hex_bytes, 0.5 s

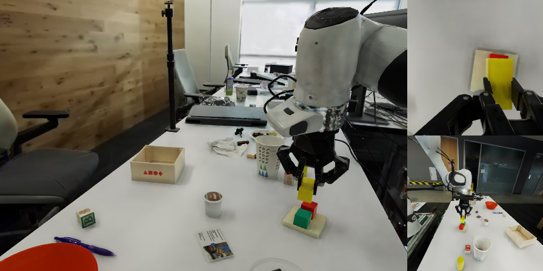R 225 298 516, 12 96 26, 88 2 -48, 27. Camera 400, 0 34 94, 100 -1 0

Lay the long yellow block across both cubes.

7F180786D7B47FE93AFF0
